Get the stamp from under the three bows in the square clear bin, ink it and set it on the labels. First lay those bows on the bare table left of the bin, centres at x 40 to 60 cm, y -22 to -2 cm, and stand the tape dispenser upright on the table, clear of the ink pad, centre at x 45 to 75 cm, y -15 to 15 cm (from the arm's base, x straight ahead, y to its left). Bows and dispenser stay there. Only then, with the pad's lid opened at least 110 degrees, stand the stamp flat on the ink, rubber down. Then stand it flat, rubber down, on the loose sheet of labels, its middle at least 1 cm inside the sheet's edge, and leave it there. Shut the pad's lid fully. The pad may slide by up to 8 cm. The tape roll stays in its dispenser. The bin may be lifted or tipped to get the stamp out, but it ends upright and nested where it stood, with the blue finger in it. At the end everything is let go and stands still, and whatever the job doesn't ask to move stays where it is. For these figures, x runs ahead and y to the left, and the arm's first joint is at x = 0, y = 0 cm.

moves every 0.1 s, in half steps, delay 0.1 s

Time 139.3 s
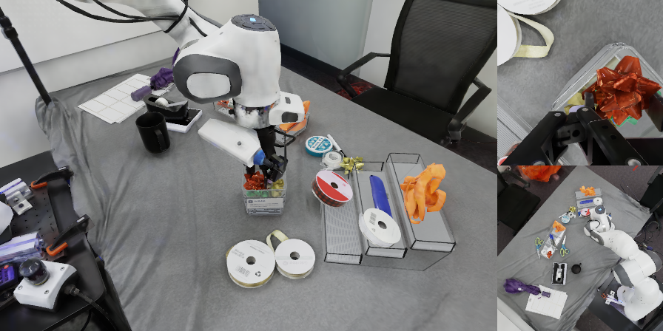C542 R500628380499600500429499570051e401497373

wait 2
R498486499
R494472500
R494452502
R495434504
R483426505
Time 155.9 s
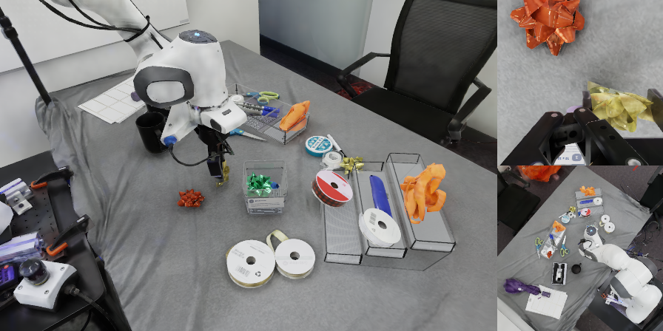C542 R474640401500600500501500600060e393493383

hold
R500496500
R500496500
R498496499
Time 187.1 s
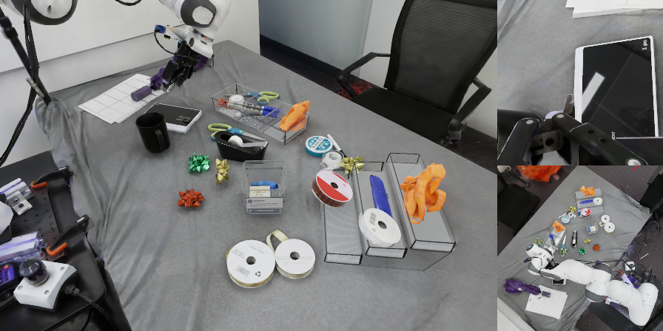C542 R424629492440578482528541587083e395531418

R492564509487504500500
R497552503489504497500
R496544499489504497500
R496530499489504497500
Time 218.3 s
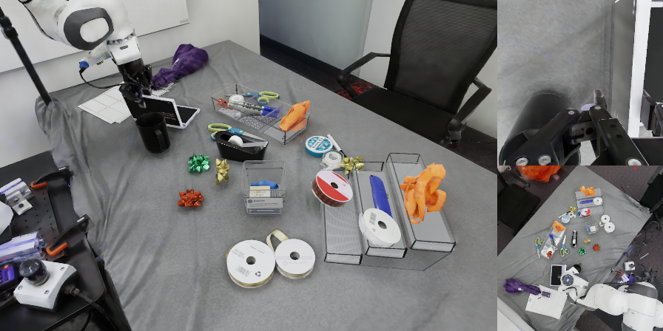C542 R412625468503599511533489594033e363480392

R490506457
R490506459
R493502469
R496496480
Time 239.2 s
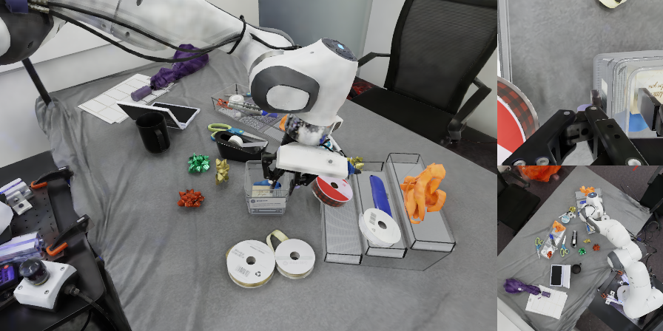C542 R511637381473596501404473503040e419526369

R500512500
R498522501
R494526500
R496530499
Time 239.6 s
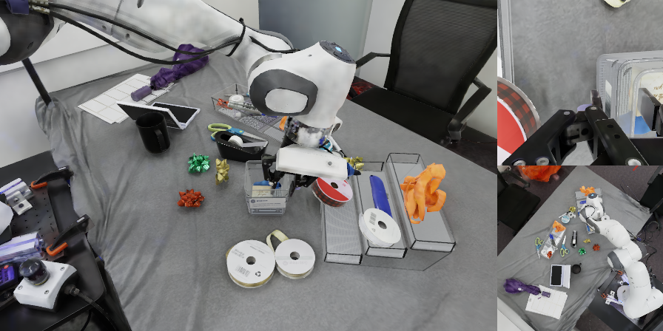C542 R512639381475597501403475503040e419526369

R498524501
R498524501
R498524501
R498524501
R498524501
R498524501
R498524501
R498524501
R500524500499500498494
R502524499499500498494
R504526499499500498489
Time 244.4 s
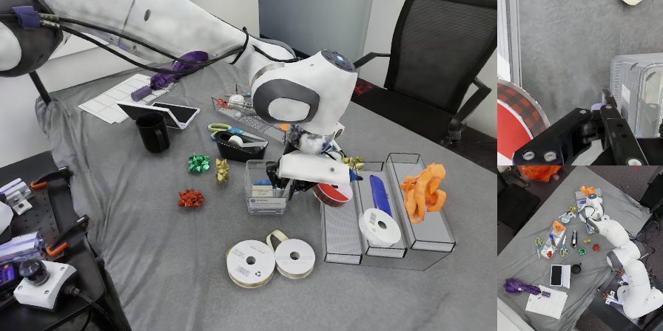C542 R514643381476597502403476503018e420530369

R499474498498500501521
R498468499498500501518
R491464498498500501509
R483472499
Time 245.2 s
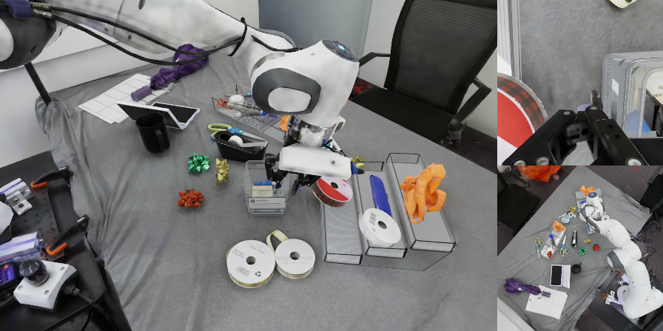C542 R513638381475597501403475503039e419527369

R485496500
R489496499
R489496499
R492500500
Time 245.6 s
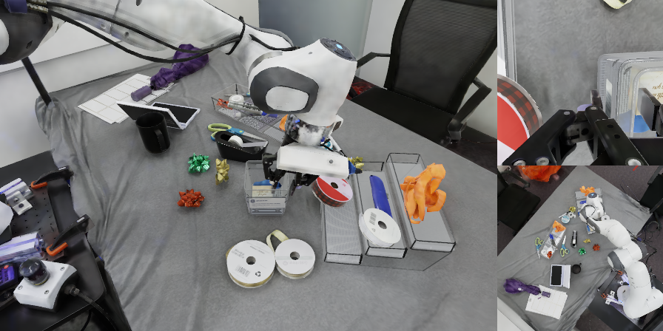C542 R512637381475597501403475503039e419525369

R492504500
R496504501
R500504500
hold
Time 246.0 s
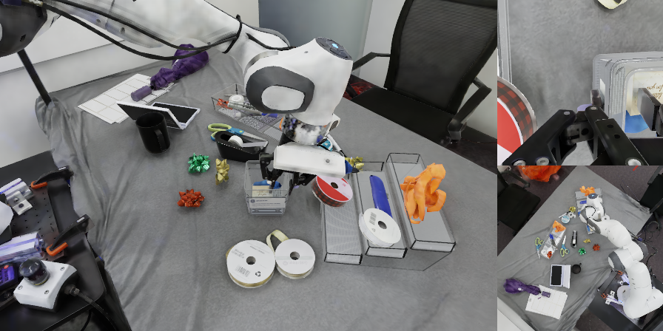C542 R511637381475597501403475502039e418523369

hold
hold
hold
hold
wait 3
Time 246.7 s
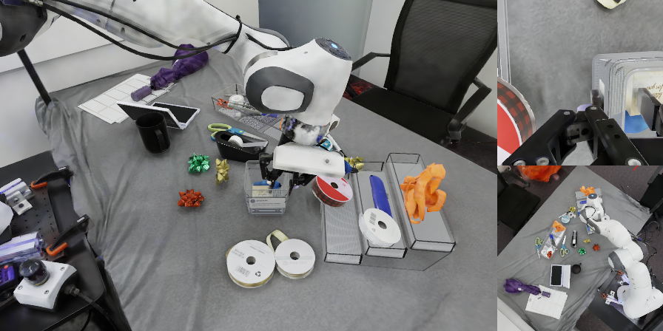C542 R511637381475597501403475503039e418523369

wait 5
R500504500
R500504500
R500512500
R501520502
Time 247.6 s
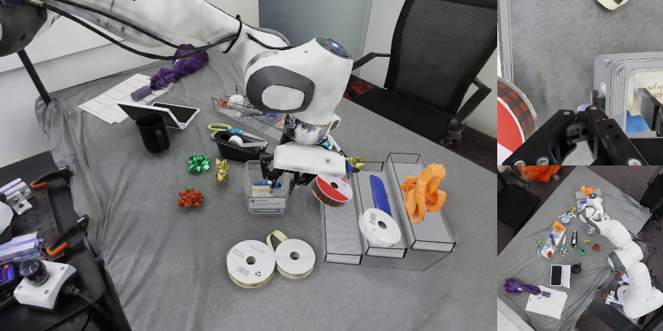C542 R511637381476597500403476503039e418524369

R502528501
R502534501
R504536501
R504544501
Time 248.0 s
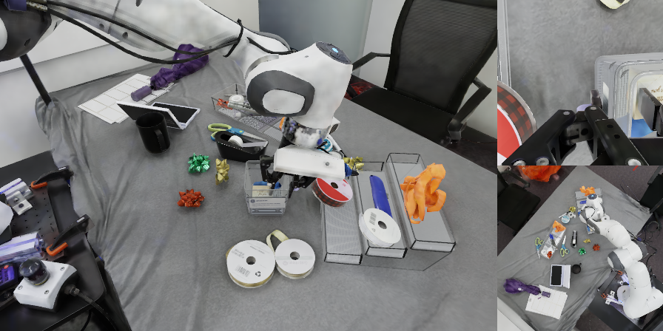C542 R511639381475597500403475503040e418525369

R504544501
R502544501
R502544499
R500544500
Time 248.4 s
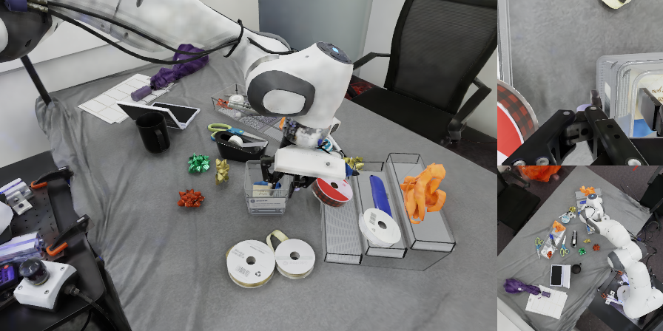C542 R511639381476597500403476503040e418525369

R500544500
R500544500
R498544501
R498544501
R498544501
R498544501
R498544501502500501493
R498544501502500501493
R496546501502500501495
R494546500
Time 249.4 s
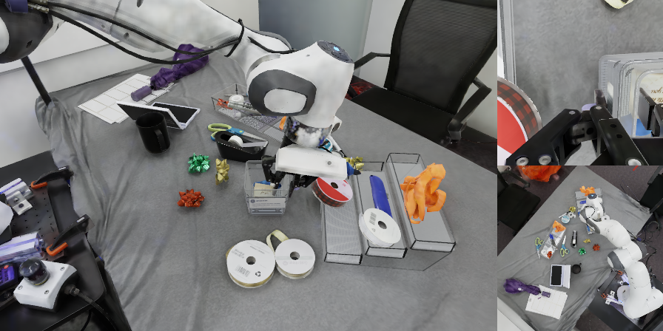C542 R512639381476597500403476503033e419526369

R494546500
R494546500
R494546500
R494546500
R494546500
R494546500
R494546500501500502493
R494546500501500502493
R494546500502500501495
R492548500
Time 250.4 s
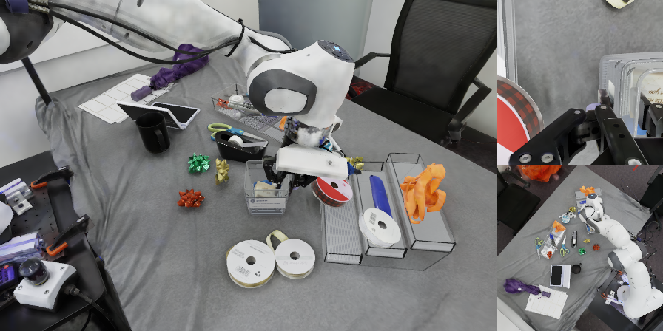C542 R513639381476597500403476503026e419526369

R489548499
R489548499
R487548500
R487546500
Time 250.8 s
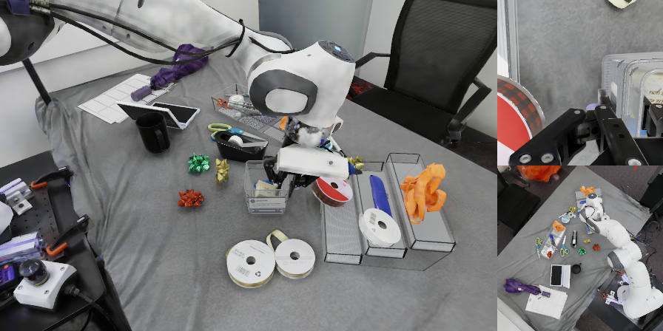C542 R513639381476597500403476503026e419526369

R487546500
R487546500
R485546500501500502493
R485546500501500502493
R484546501501500504495
R490534501
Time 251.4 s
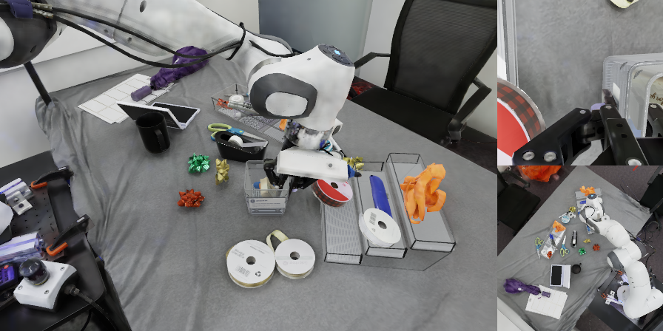C542 R513641381476597500403476503018e419527369

R500500500500500500500
hold
hold
hold
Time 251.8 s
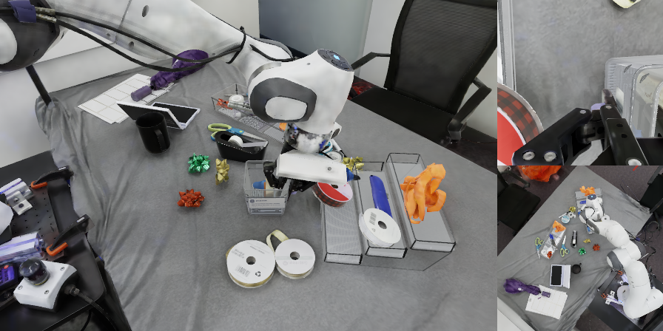C542 R513642381476597500403476503018e419528369

R502488499
R502474499
R504460499
R504446499
R502420499500500492500
R496396499500500487500
R489376499501500481500
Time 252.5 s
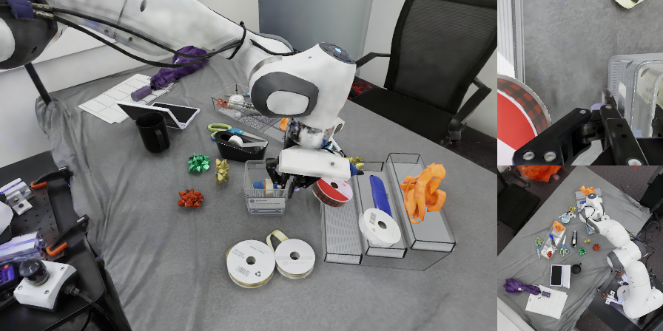C542 R515638381478598500402478503018e419526369

R481364499500500479500
R466378497500500479521
R453396497500502479521
R428436496500502479518
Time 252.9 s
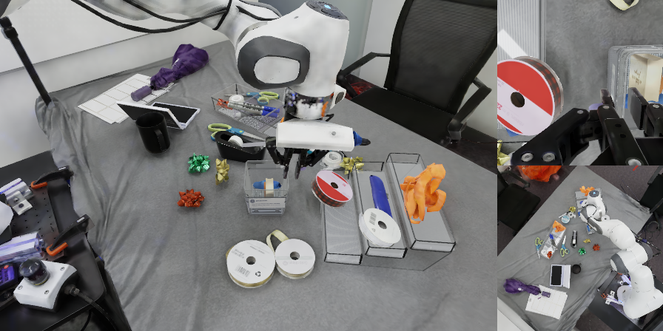C542 R517623381489599500401489503026e413513369

R408470493499500482508
R413498494499500488500
R426512495500500492500
R448504494
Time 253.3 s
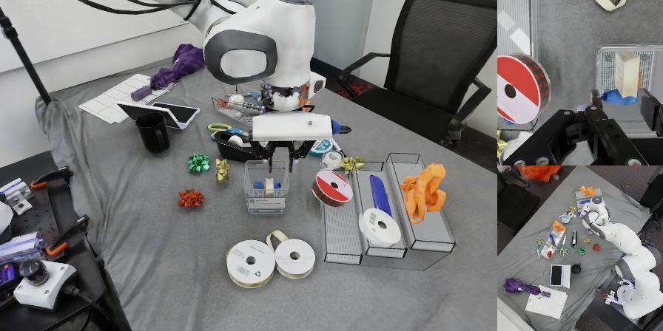C542 R510621381497600500400497503040e406502368

R465494494
R476482495
R482476497
R484474496
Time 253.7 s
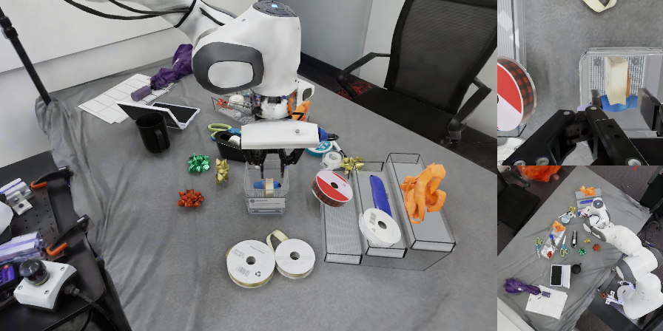C542 R507624381498600500400498503040e404500368

R484476496
R484478496
R487486498
R493494498
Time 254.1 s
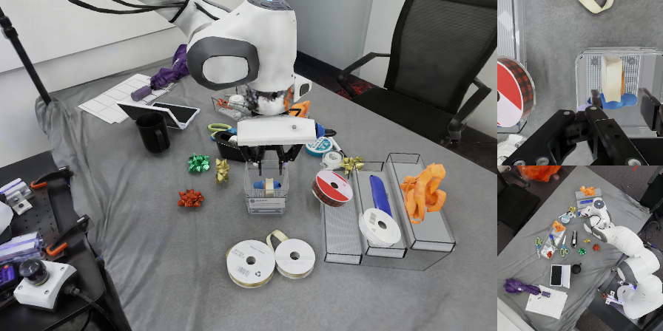C542 R506621381499600501400499503040e402498368

hold
R502504499
R504506501
R504504501
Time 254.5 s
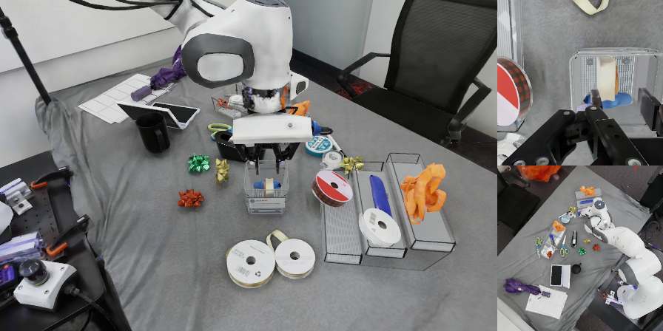C542 R504620381500600501400500503040e401496368

R506504500
R506504500
R506504500
R506504500
R506504500
R506504500
R506502500
R506502500
R504500501
hold
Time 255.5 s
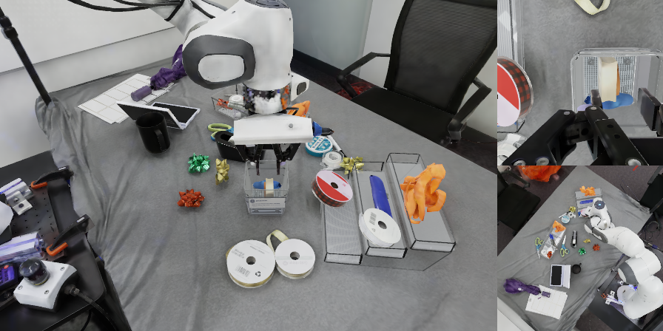C542 R505620381500600500400500503040e402497368

hold
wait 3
R499516504498498501500
R498530509499496502500
R500546508
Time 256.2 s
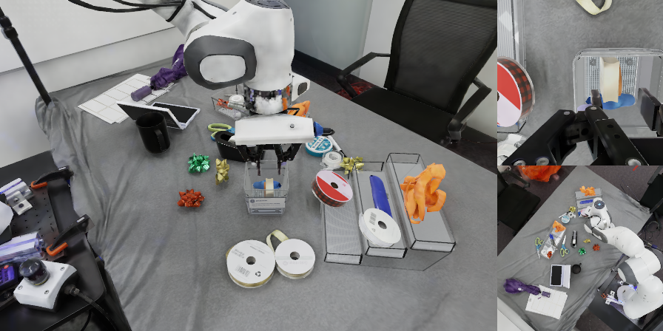C542 R505621381500600500400500503040e402497368

R503556510
R504558507
R504556507
R502546508
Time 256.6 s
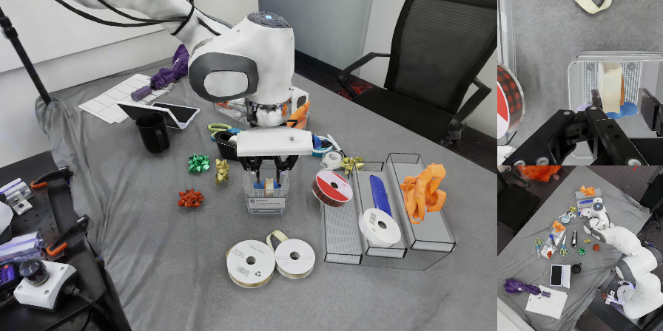C542 R504629381498600499400498502040e405501368

R500538506
R502522508
R502510508
R502502508
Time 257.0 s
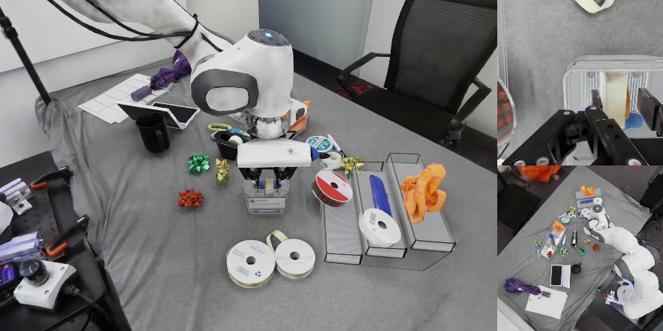C542 R504635381498600499400498502040e407503369

R502498508
R502498508
R502500508
R500500506
R499500504
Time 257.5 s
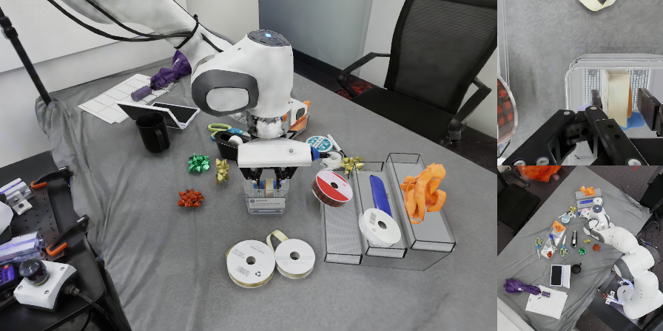C542 R505635381499600499400499502040e407504369

hold
hold
hold
R498500499500498500460
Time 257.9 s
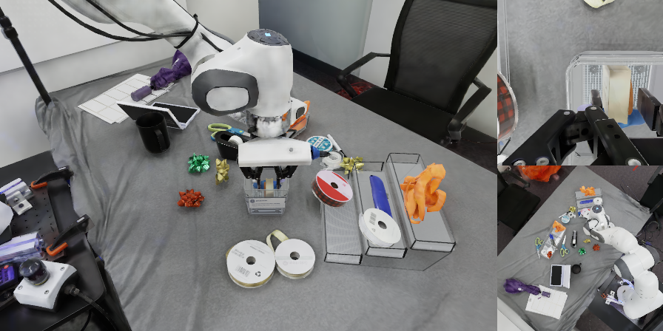C542 R505635382499600500400499502040e407504369

R498500499500498500460
R498500499500500500464
R498500499502500499474
R498500499502500499477
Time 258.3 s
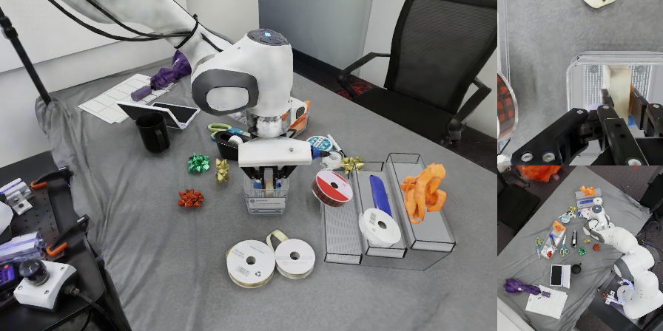C542 R505635382499600500400499501022e407504369

R498500499502500499477
R498500499500500500477
hold
hold
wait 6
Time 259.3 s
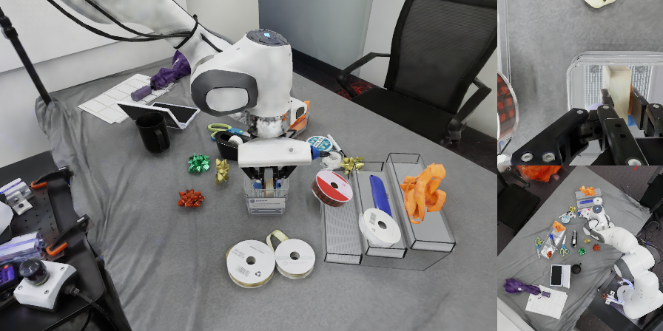C542 R505635382499600500400499501022e407503369

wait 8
R494486500
R489470499
R487450500
R490432501
R494400500
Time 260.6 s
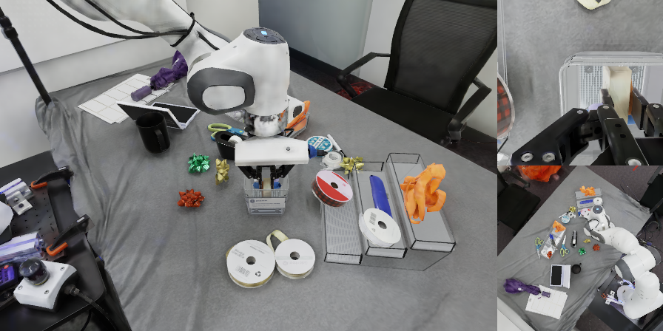C542 R503633381499600500400499501022e405501368

R494378502
R493362504
R492356509
R475382535499504498490
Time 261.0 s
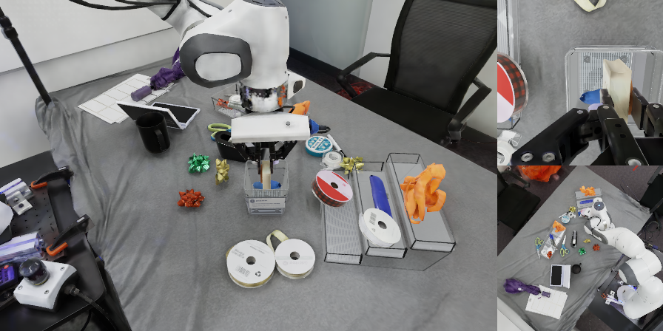C542 R503618382500600500400500501022e400495368

R460410562498506494490
R432448603497512490490
R414474634497518488490
R405488653497520484490
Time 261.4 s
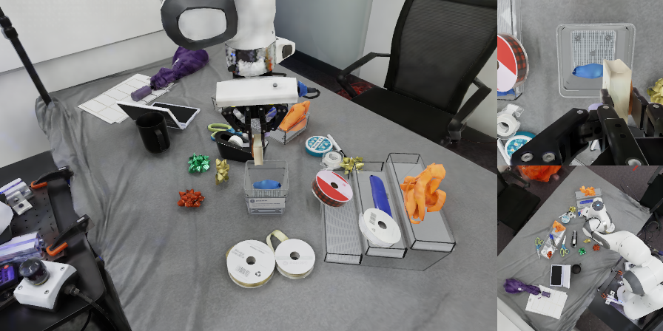C542 R498606390502600500400502503022e391487369

R402492658497522482490
R403492653498522480490
R406490648498524478490
R407490644497522476490
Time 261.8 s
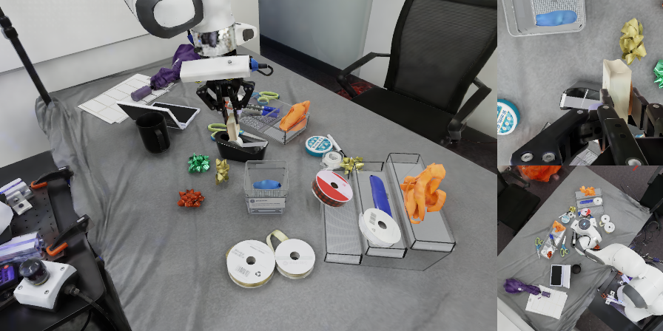C542 R482607415509600497401509511022e383483375

R407490644498522473490
R405492645497520470490
R404494643498520465490
R401498639497518461490
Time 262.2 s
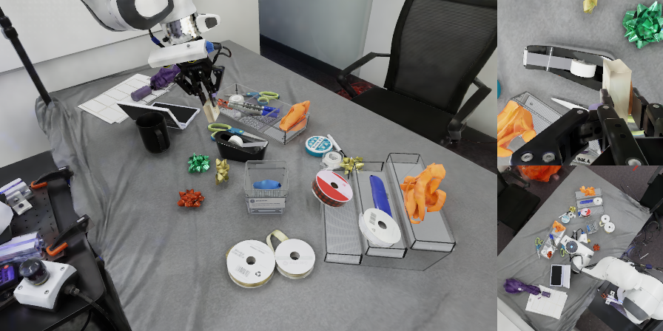C542 R466609437521598493404522518022e375480381

R403500637496516457490
R402502635495514454490
R404506634494514452490
R406510634491514448490
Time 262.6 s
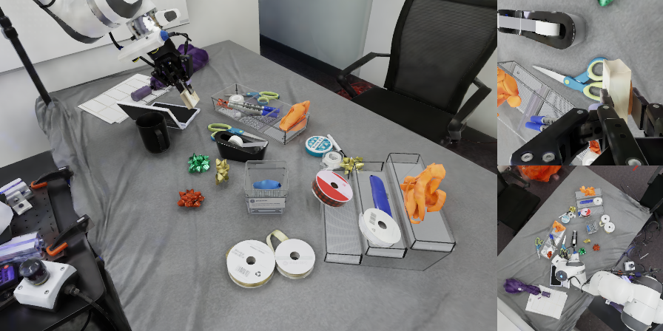C542 R447611457540591488411541520022e368481389

R411512639491514446490
R418514647490514445490
R418518655490512445490
R435538642494512452490
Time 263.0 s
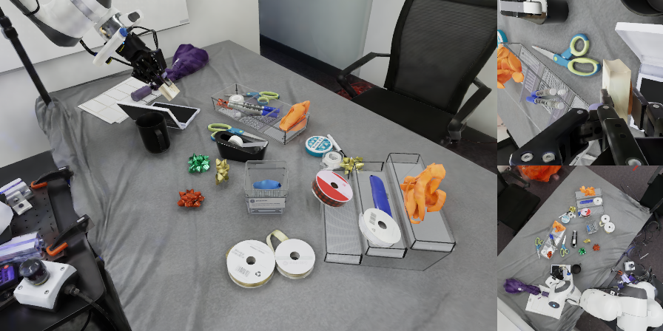C542 R429613474560578480424563519022e362485401

R452558627496510457490
R485582592499510469490
R511598566500508477490
R530600545502508485490
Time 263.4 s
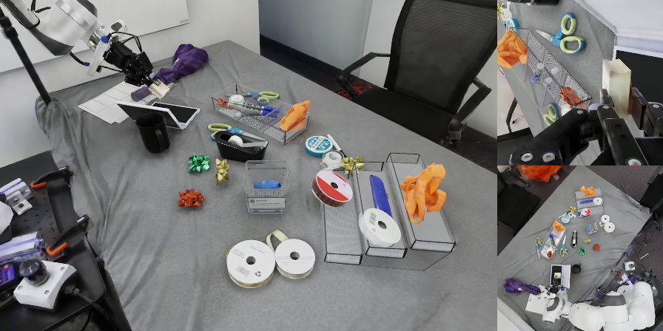C542 R418622488571566476436575517022e357496417

R537594535503506489490
R532570532505506490490
R522550533508504491490
R516534535508502493490
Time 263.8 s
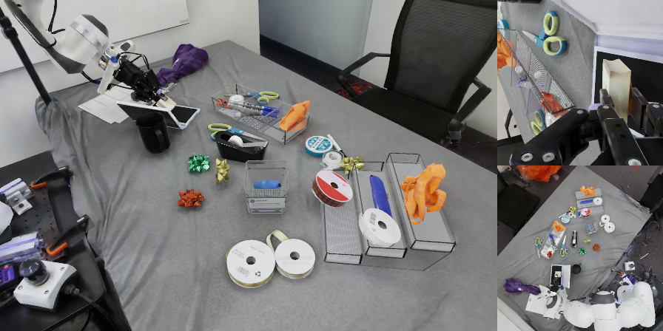C542 R420636488573563473439578516022e359507425

R512526534509502495490
R511516532509502495490
R511510532509502495490
R511506530509502495490
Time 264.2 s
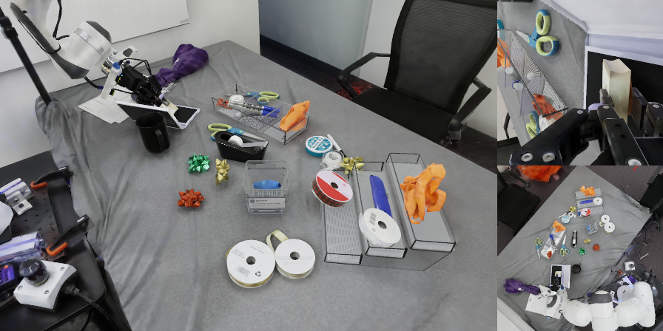C542 R420640488573563473440578516022e359510427

R511502530509502495490
R511502530507502496490
R511502530507502496490
R510502526507500496490
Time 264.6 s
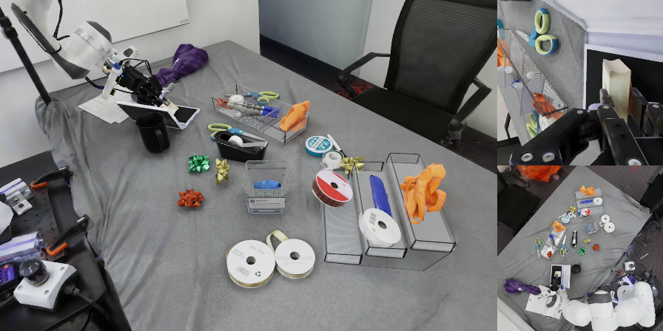C542 R421640489573562474440578518022e359510427

R507504517
R502504508
hold
hold
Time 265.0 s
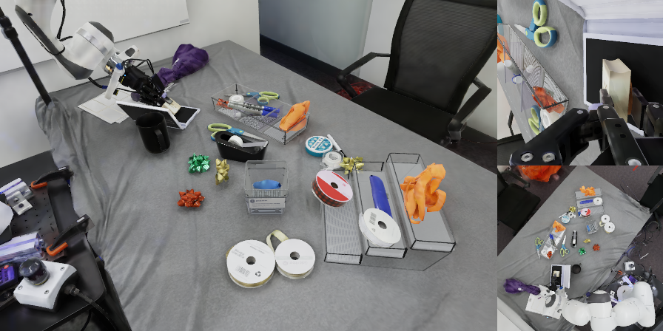C542 R422641492574562475441578520022e360512428

hold
hold
hold
hold
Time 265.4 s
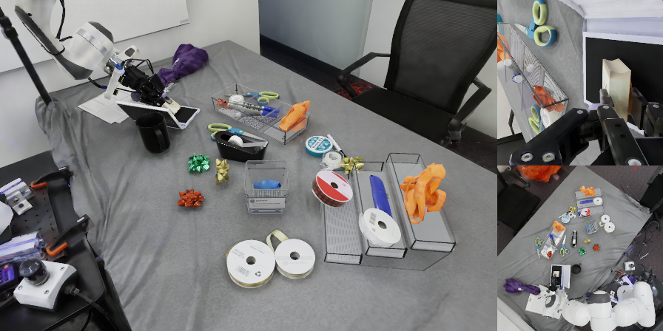C542 R422641492575562475441579520022e359512428

hold
R499498498498500501540
R499498498498500501540
R499498498498500501540
R499498498498502501540
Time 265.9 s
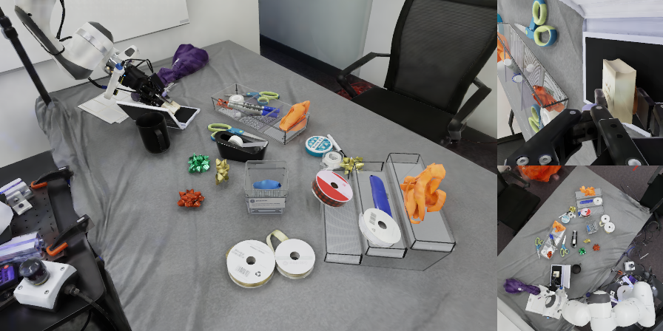C542 R422641492575562475441579520036e359512428

R499498498498502501532
R499498498498500501523
R499498498498500501513
hold
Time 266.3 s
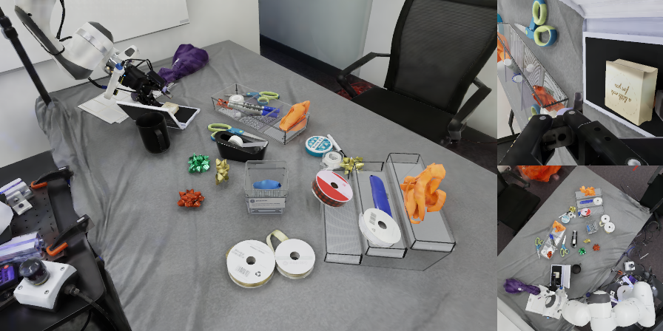C542 R422641492575562475441579520071e359512428

hold
hold
hold
hold
hold
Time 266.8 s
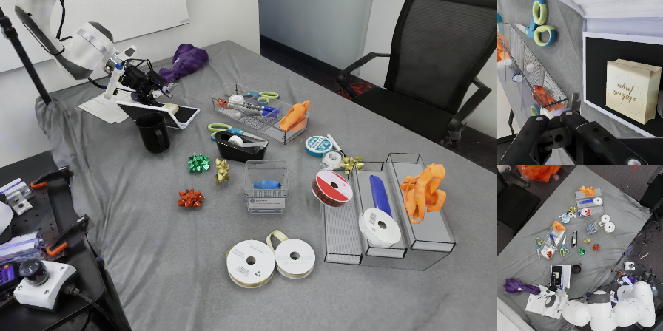C542 R422641492575562475441579519073e359512428

hold
hold
hold
R490496503501502502500
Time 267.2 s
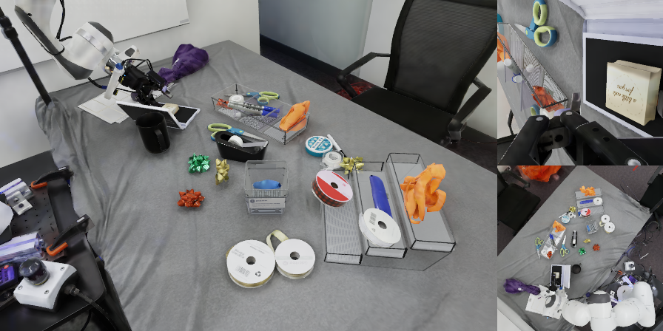C542 R422641492574562475441579519073e359512428

R479492506
R481496508507500517500
R487500506511500532500
R496504501518500549500
